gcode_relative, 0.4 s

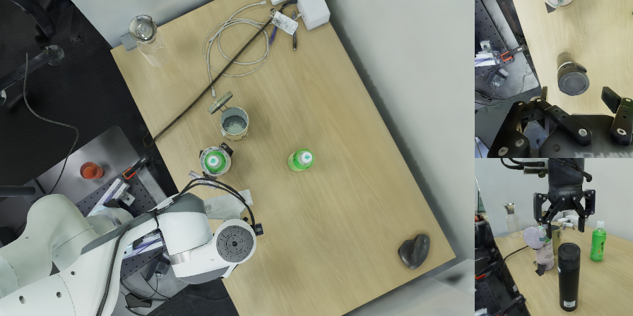R 321 -218 268, -4 -2 -100, 92 -38 -2, 85. Camera 399 -127 1361, 4 6 -100, 81 -58 0

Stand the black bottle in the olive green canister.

G91 G1 X-0.5 Y-0.7 Z0.4 A0.0 B0.0 C-0.1 S85.6
